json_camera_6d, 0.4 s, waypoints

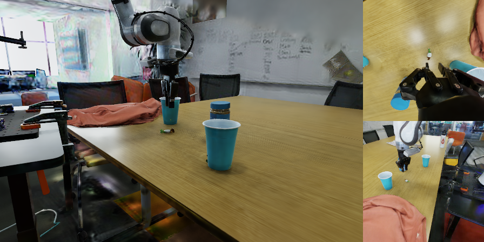R -46 -65 931, 1 97 23, -35 -22 91, 36. Camera 267, 0 -97 -23
{"arm": {"position": [-0.046, -0.065, 0.931], "rotation": [-0.937, 0.089, -0.338, -0.349, -0.216, 0.912], "gripper": 0.036}}

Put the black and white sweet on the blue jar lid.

{"arm": {"position": [-0.057, 0.019, 0.944], "rotation": [-0.937, 0.087, -0.339, -0.350, -0.216, 0.912], "gripper": 0.036}}
